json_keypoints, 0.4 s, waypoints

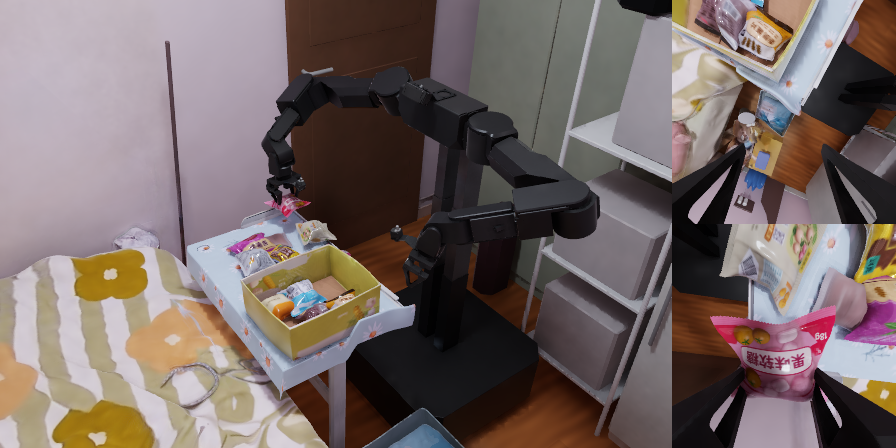R 343 -342 101, -1 11 -99, 99 13 0, 63. L 313 297 197, 12 -23 -97, -88 -47 0, 86. Camera 1211 1250 1241, -46 -68 -56, -83 56 0
{"right": {"points": [345.0, -355.1, 220.1, 302.1, -347.5, 100.8, 384.5, -336.9, 100.7]}, "left": {"points": [298.6, 324.0, 312.8, 266.0, 271.7, 196.9, 359.6, 321.7, 196.6]}}

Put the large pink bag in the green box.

{"right": {"points": [381.6, -219.0, 285.3, 340.3, -209.3, 165.9, 421.4, -203.1, 166.1]}, "left": {"points": [298.5, 324.0, 312.7, 265.0, 271.3, 196.9, 360.2, 322.1, 196.5]}}
